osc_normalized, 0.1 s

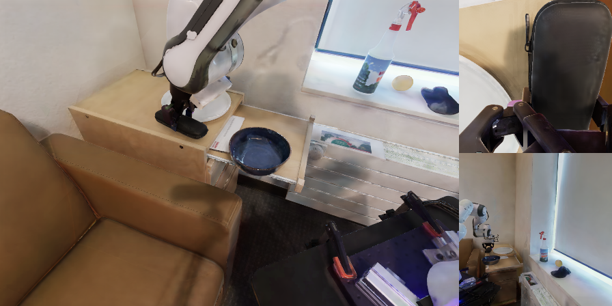R 635 351 46, 13 13 -98, -61 79 2, 58. Camera 62 418 470, 66 -27 -70, -33 -94 6

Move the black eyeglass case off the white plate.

[0.002, 0.001, -0.023, 0.004, 0.000, 0.003, 0.56]
